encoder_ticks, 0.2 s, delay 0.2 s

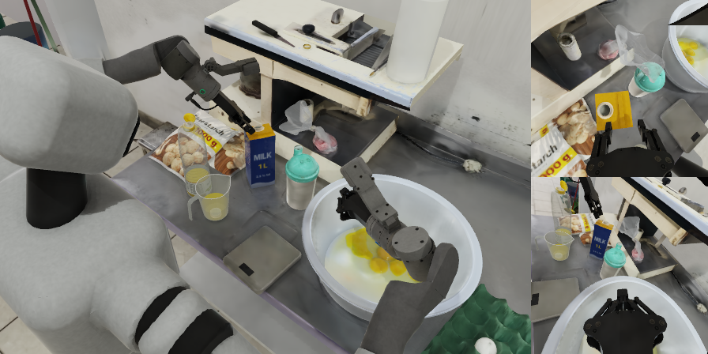R joints 11 47 0 -104 18 15 60, 474 -188 273, 50 78 -37, 85 -38 36, 0. L joints -79 50 74 -86 -89 60 -2, 561 158 232, 43 -44 -79, -59 -80 13, 46. Camera -102 -432 932, 55 44 -71, 63 -78 0
2169,2586,2049,869,2248,2214,2731,0,1147,2620,2894,1067,1034,2725,2027,46

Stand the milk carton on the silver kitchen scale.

2169,2586,2049,869,2248,2214,2731,0,1037,2509,3014,1325,1144,2721,1766,46
